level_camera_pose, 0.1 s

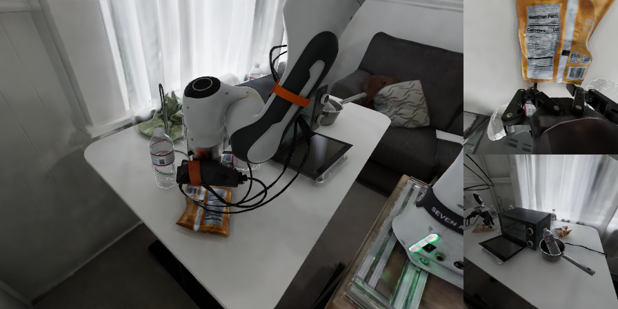R -38 513 472, 1 99 17, -100 1 2, 76. Camera 530, 4 63 77, 100 -7 0
R490628368501599517400501502076

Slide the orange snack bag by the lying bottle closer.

R487629362499599516401501489076
